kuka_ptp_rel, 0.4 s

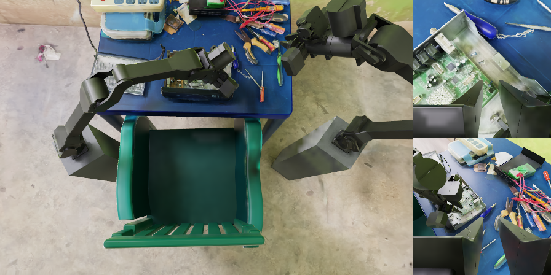R joints -1 70 74 -45 1 0, 228 -209 279, 50 57 -66, 75 -66 1, 17. L joints -9 135 113 -40 -10 -18, 245 -38 51, 34 -36 -87, -74 -68 -1, 17. Camera -176 10 897, 22 0 -98, -2 -100 -1

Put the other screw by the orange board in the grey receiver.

R: GRIP(16.9)
L: PTP_REL {A1 7.43, A2 2.84, A3 6.73, A4 0.34, A5 -6.15, A6 -7.55}
L: GRIP(18.9)
